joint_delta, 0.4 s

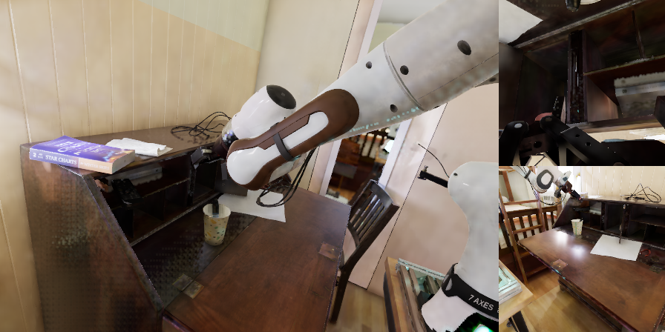R joints 70 42 -66 -124 40 177 15, 698 -9 244, 61 -35 -71, 50 86 0, 88. Camera 353 589 505, 32 -89 -33, -90 -39 17

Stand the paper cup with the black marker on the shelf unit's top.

R579546524406579567538501
